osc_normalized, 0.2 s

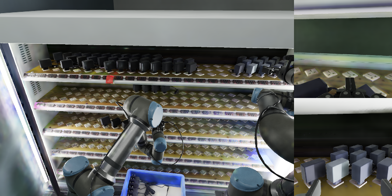R 439 -595 571, 99 0 -11, 1 -100 0, 88. L 562 38 93, 99 14 -9, 14 -99 -1, 0. Camera -563 0 889, 88 8 -47, 9 -100 0

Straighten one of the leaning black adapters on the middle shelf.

[0.000, 0.000, 0.000, 0.000, 0.000, 0.000, -1.00, 0.015, 0.022, -0.027, 0.000, 0.000, 0.000, 1.00]
